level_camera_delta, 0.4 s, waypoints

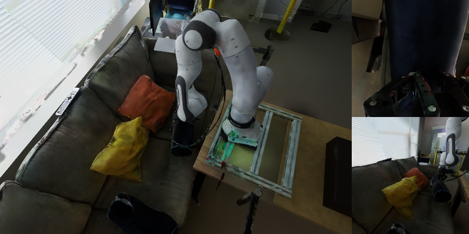R 50 1067 668, 1 100 -3, -99 1 13, 26. Camera 1448, -1 83 55, 100 1 0

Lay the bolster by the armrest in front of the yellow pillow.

R421519342502505501474
